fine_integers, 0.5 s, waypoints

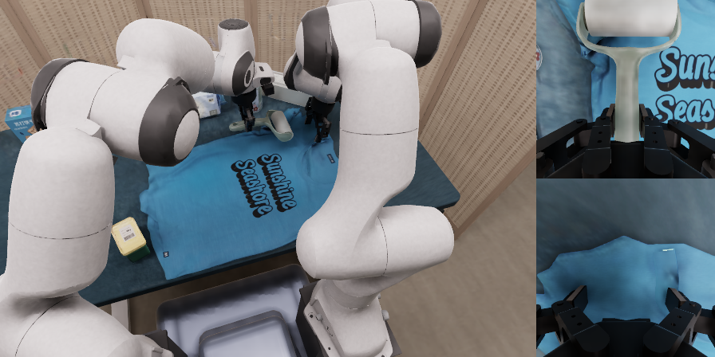R 561 -391 11, -1 18 -98, -100 0 1, 85. L 562 -166 114, 2 -5 -100, -100 -2 -2, 24. Camera -198 -10 861, 57 -17 -80, -29 -96 0
56115,-39148,1116,-21310,21276,1983,8490,56158,-16581,11368,22299,-21816,806,2382

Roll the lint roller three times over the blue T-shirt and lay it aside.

56208,-39144,-66,-21358,21239,1937,8490,48842,952,13168,22085,-21746,435,40
